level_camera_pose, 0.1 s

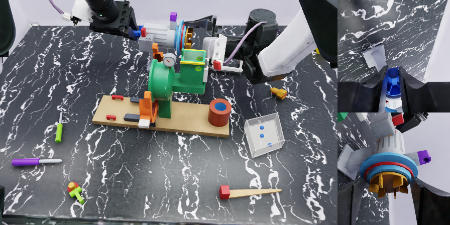R 41 376 601, -98 -1 20, 8 -94 33, 76. L -113 376 639, 11 87 49, 18 -50 85, 19. Camera 483, -1 74 67, 100 2 0
R510594400402499520508406533076 L472594410511587549518450585019

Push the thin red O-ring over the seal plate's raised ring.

R509594400402499520508406533036 L472594410511587549518450585000
